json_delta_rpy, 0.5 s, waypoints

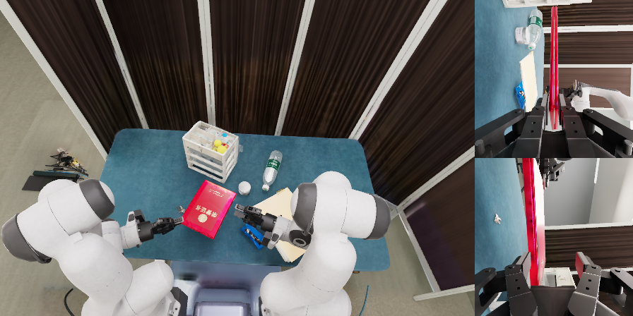R 335 -61 173, 37 93 3, 4 -5 100, 55. L 292 179 154, 35 -93 -7, 2 -7 100, 11. Camera -92 -38 1229, 54 -1 -84, 1 -100 2

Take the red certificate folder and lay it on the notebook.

{"right": {"position": {"x": -2.6, "y": 11.1, "z": 0.3}, "rotation": {"roll": -0.7, "pitch": -1.4, "yaw": -3.1}}, "left": {"position": {"x": 19.4, "y": -7.2, "z": 25.7}, "rotation": {"roll": -2.0, "pitch": -0.1, "yaw": -0.2}, "grip": 0.00}}
